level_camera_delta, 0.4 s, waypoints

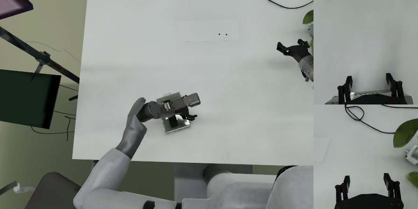R 443 881 422, -8 59 81, 99 -1 10, 72. L 46 950 178, 65 74 19, 28 0 -96, 72. Camera 991, -11 97 20, 99 11 0

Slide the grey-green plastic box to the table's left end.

L434501483500494501500
